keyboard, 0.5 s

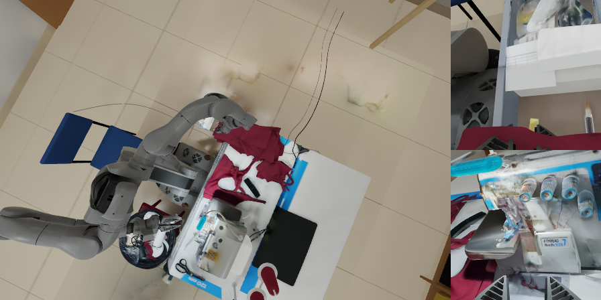R -284 1023 -364, 86 50 -5, -19 24 -95, 33. L -70 1248 236, -57 82 -7, 39 34 86, 18. Camera 1206, 0 100 7, 100 0 0

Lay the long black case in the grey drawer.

L> d14 r38 s2 i2 l1 x1
